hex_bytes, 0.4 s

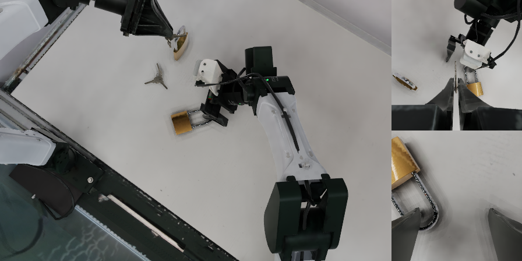R 45 727 217, -73 66 17, 25 3 97, 81. L -53 508 298, 91 41 -5, 9 -32 -94, 2. Camera 749, 1 98 18, 100 -1 0

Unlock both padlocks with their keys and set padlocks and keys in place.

8028097EE8018237EF012800800800800800800FFF
